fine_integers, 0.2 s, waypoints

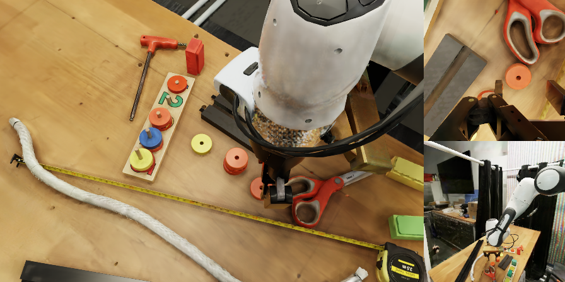R 572 94 56, 0 1 -100, 68 74 1, 49. Camera 766 185 555, -31 -34 -89, -74 68 0
57188,9427,5619,-11359,-29219,-154,4919

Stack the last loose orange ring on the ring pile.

57600,9325,5303,-12049,-29009,9,4946
